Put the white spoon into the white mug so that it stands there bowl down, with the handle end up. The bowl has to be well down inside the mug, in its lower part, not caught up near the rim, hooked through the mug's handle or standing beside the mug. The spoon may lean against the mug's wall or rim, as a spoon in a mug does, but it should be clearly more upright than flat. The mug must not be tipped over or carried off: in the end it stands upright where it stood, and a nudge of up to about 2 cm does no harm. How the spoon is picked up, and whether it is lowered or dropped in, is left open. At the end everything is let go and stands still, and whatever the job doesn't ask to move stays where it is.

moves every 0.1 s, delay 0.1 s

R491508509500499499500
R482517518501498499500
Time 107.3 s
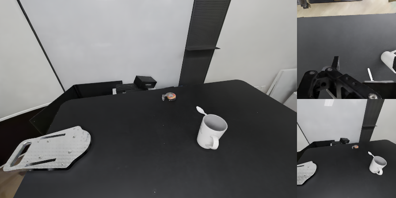C538 R642529296481598495404480482088e641430186

R474524526501497498500
R477522522
R476524523500498498500
R475524526
R471525530501498499500
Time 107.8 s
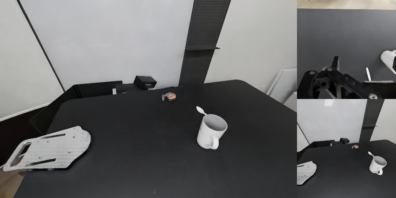C538 R634537304484599495404483477088e641427195

R478519524
R477519526500499498500
R476520529500499498500
R472523533501499498500
R469526535501498498500
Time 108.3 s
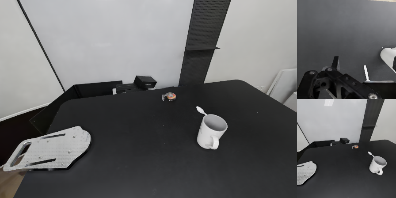C538 R626544312486599496405485473088e638425208

R468529536500498498500
R469530536500498498500
R478522528
R478523528500499498500
R477523530501499498500
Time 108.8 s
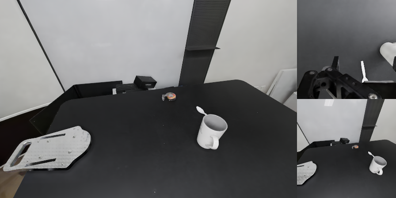C538 R616554321489599496406488469088e633425224

R473526533501498498500
R478521526
R477524526501499498500
R477527528501499498500
R473530530501498498500
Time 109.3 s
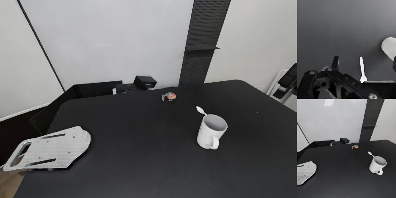C538 R608561329492600497407491465088e627427236

R479523524
R478527525501499499500
R478529526501499499500
R475533529501498499500
R474538529501497498500
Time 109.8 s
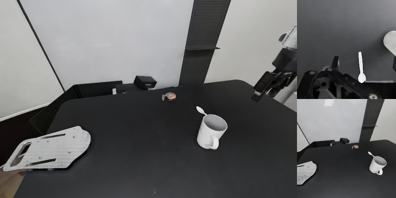C538 R600571337494600497408493462088e620432248

R473542530501497498500
R474544530501497498500
R476546528501497498500
R478547527502497498500
R480545525502498498500
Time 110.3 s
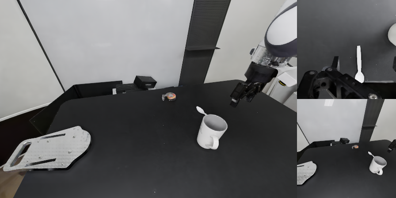C538 R592585345497600498410497457088e612441261

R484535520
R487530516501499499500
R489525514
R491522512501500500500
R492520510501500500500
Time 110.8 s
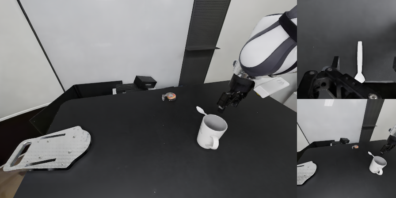C538 R588595350499600498411498454088e607449269

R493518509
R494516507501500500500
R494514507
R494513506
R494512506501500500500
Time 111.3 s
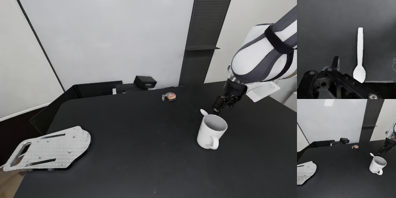C538 R586601352500600499412499453088e605453272

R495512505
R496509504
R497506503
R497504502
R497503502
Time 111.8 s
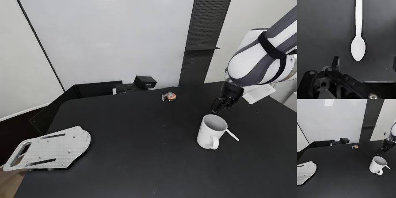C538 R586603353500600499412499453088e604455274

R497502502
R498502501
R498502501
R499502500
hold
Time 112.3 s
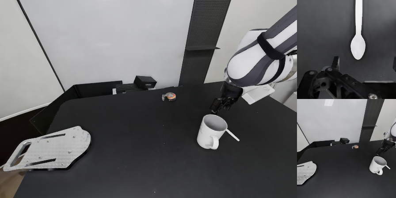C538 R585604353500600500412500453088e604455274

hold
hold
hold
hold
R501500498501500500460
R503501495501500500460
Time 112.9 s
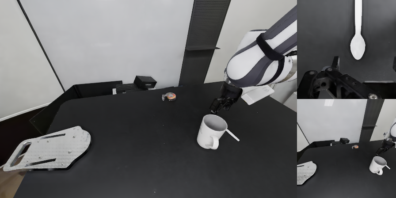C538 R585604353500600500412500453087e604456274

R505501492501499500460
R506502489501499500467
R507502487501499500476
R506500488500499500485
R506499487500499501495
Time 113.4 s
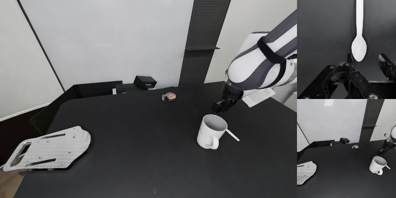C538 R586605352500600501412500453045e604456274

R507498487
R507497486501499501500
R508497485
R509496484501498501500
R507494485
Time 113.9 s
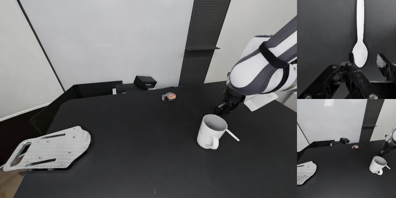C538 R587607350500600502411501454043e604456274

R507493485501497502500
R507492485501497502500
R509492484501497502500
R510492484501498502500
R509492483501498502500
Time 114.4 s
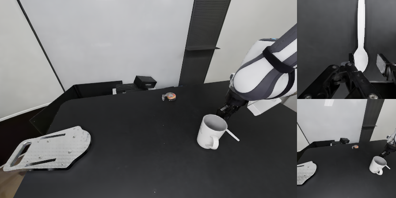C538 R589609347499600504411502454043e605455274

R507491485500498502500
R507492485500497502500
R507492485501497502500
R508492485501497502500
R509493484501497502500
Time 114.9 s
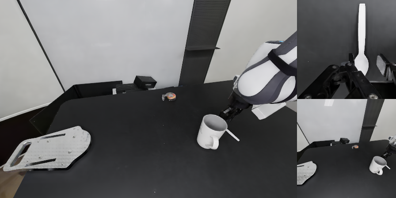C538 R591609345498600506411501454043e606454274

R509493483501497502500
R507492486
R507492486
R507492486501498501500
R507492485502498502500
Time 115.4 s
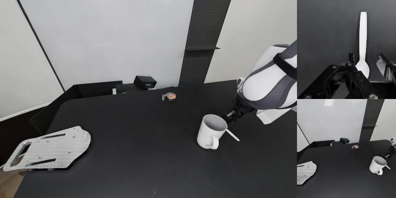C538 R593611342497600507411501454043e608454274

R508493484502497502500
R509494484501497502500
R508492486501497501500
R507492487501497501500
R506493487501497501500
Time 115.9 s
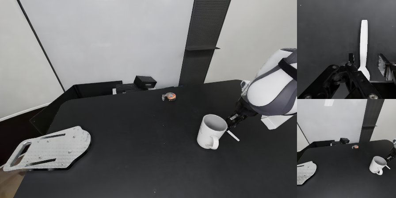C538 R594612340496600509411501454043e610454275

R506494486502497502500
R507495485502497502500
R509495485502497502500
R508495488
R507496489
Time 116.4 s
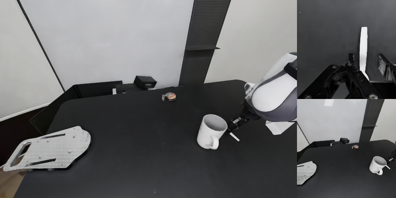C538 R595613337495599511412501453043e612454275

R506497489
R505499489501498501500
R506500488
R506502489501497501500
R506502490501497501500
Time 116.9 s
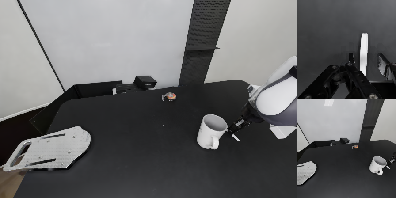C538 R597614335494599513411500454043e614454276

R505504492
R505505493
R504507494
R504508494
R503508494
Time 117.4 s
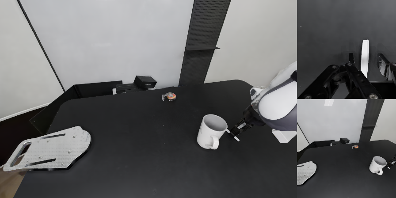C538 R598616333493599513411500454043e615455278

R503506495
R502505496
R502505498
R501506499
R501507499
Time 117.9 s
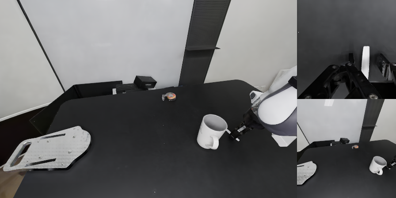C538 R598618332493599513411500454043e616457279

R501510499
R501512499
R500500500500500500500
hold
hold
hold
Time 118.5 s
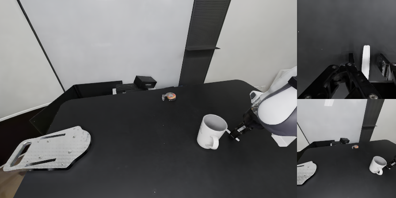C538 R598618333493599514411500454043e616457279

hold
R500500500500499500460
R500500500500499500460
R500500499500499500461
R502498498500500500470
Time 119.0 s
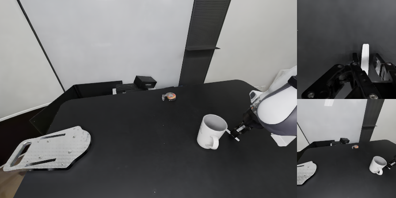C538 R598618333493599514411500454021e616457279

R502499497499500500479
R502499497499500500488
R502499497499500500489
R502499497499500500489
R502499497
R502499497
R502499497
R502499497
R502476497495503500490
R502454497491506501490
R502434498486510502490
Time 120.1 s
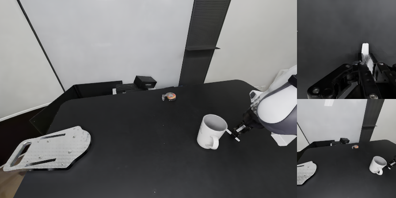C538 R599616332493599510410498456012e616453276

R498419500483514503490
R495415500481516504490
R494418499481517504490
R491426497480517504490
R489434497480517504490
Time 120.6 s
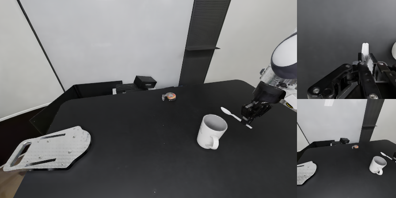C538 R598589331488598487404485476012e619440262

R484441496480517504490
R479445497480517503490
R474450497479517503490
R471452497479517503490
R468456497479518503490
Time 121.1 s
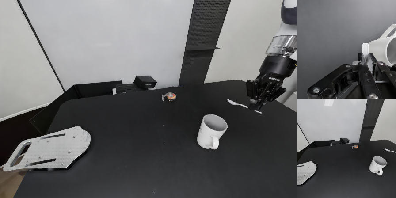C538 R591569327478591464403477502012e621436257

R466459497479518503490
R465465497479518503490
R463470498478518503490
R463477498478517503490
R462481499478517503490
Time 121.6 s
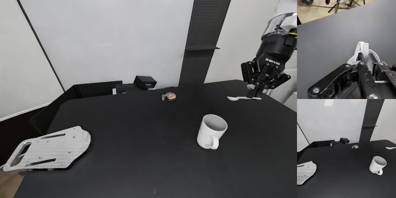C538 R577554323463577448408476530012e620437258

R463487499478517502490
R465491500478517502490
R475495502483512501490
R478499503484512501490
R480500503484512501490
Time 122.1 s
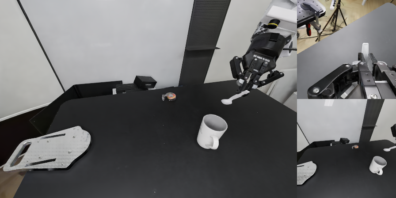C538 R566550320451563440415481550012e619440263

R482501503485511501490
R484503503486511501490
R487505504487510501490
R488505504487510501490
R490505504488509501490
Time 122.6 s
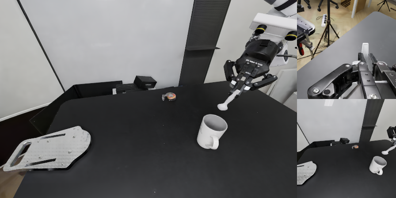C538 R560550319441551437423488563012e619443267

R491506504486510501490
R492507504485511502490
R493508504485511502490
R496507504489508501490
R498505504493505500490
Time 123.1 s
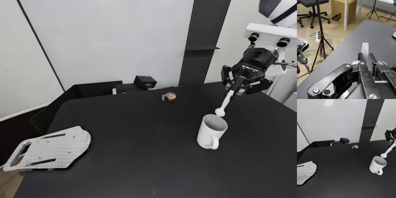C538 R557551318432539438432496573012e620447270

R498502503496502499490
R498500503497501498490
R498500503497501498490
R498500504
R499500504
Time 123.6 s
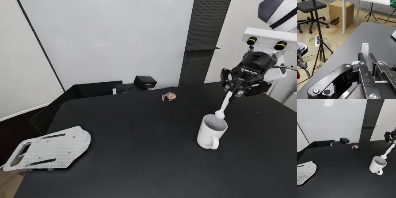C538 R557552318430537438434500575012e620448272

R500501503
R500502502
R501502501
R500502500
hold
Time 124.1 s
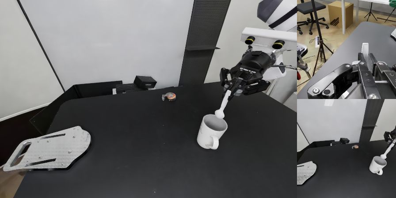C538 R557552319430536439434501575012e621449273

hold
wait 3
R503515501
R504529503
R505540504
R506551506
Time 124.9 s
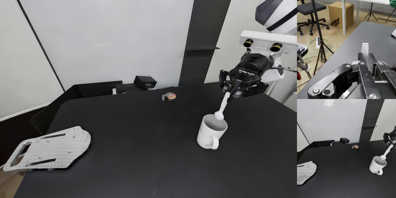C538 R557556319430535438434502575012e620451275

R506555508
R506553508503499500490
R505540508504499500490
R504534508504499500490
R504528507504499500490
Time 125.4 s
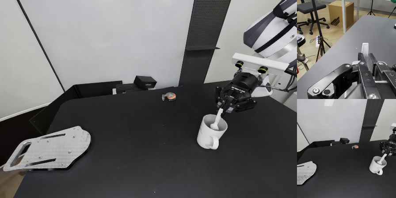C538 R558570320430534438434503575012e620459282

R504526507504499499490
R504525506504499499490
R504523505504499499490
R504521504504499499490
R504519503504499499490
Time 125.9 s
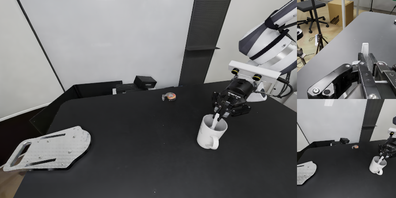C538 R559577322429534438434502576012e620465285

R504518503504499499490
R504518503504499499490
R504517503503499499490
R504514502503499499490
R503512502503499499490
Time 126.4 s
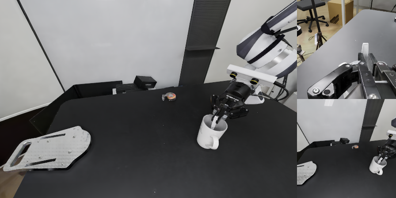C538 R559581322429534438435502576012e619467286

R503509501504499499490
R503508501504499499490
R503507501504499499490
R503507501504499499490
R503506500503499499490
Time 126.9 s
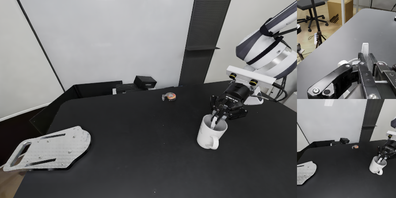C538 R559582323429535438435501576012e619468287

R502505499
R501503498
R500502498
R500501498
R500501498
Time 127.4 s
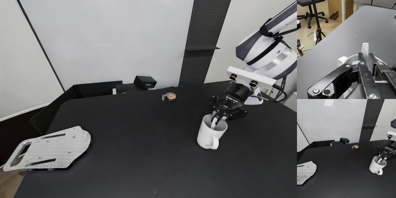C538 R560583323430537438434500575012e619468287

R499500498
R499500498
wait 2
R500499500500500500518
R500499500500500500518
R501499500500500500518
R501499500500500500509
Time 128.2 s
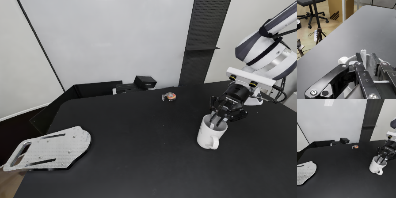C538 R560583322430537438434501575024e619468287

hold
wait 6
R509483507
R517468514
R525454522
R530444527
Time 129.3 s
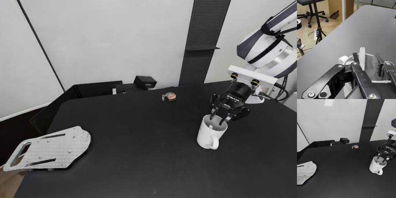C538 R563579325430537439434499575030e621466286

R534443530
R535445530
R535450530
R535454530497500500500
R524469522497500500500
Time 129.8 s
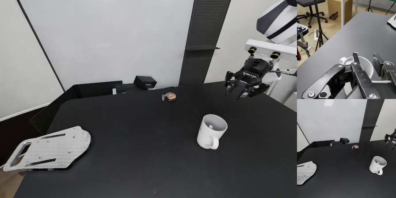C538 R574562335430538440434498575030e626461283

R514482513497499499500
R505493504496499499500
R499497500496498499500
R498499500496498500500
R498499500497499500500
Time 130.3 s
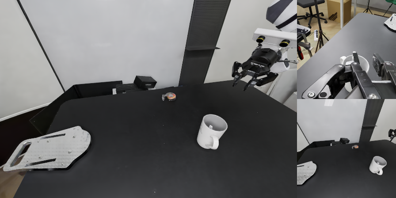C538 R580556339430538440435498576030e629461284

hold
R499501502
hold
hold
hold
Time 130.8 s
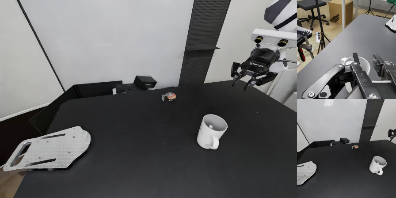C538 R579556340430536439434500575030e628462284

hold
hold
hold
hold
hold
